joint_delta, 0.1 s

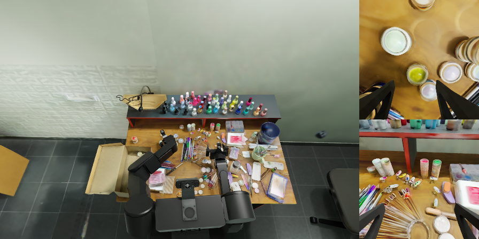R joints 4 5 -1 -104 -5 0 32, 447 -225 124, 93 1 -37, 1 -100 -1, 99. L joints 46 -10 -65 70 56 76 -67, 500 100 47, 18 9 -98, 42 -91 0, 59. Camera -109 28 1403, 52 -2 -85, -6 -100 -2

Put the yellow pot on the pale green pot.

L503504506488501493507501
